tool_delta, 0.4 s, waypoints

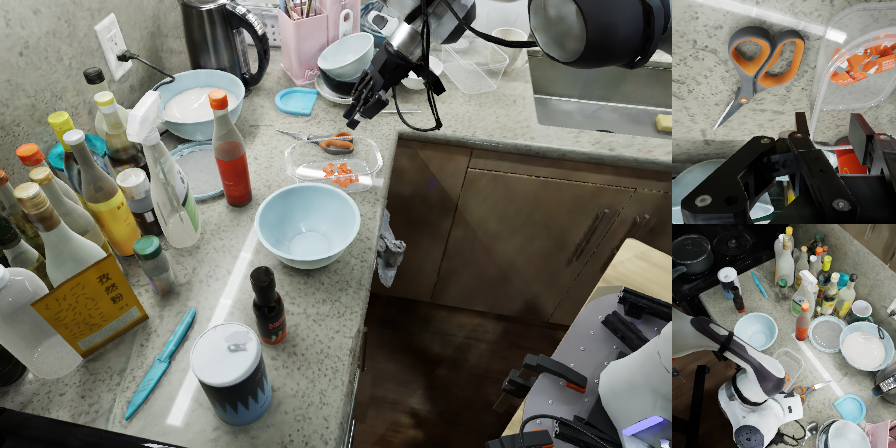R 32 564 811, -56 81 -18, 17 -10 -98, 36. Camera 666, 0 74 67, 100 0 0

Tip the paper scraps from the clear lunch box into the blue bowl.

R502502503499500500501
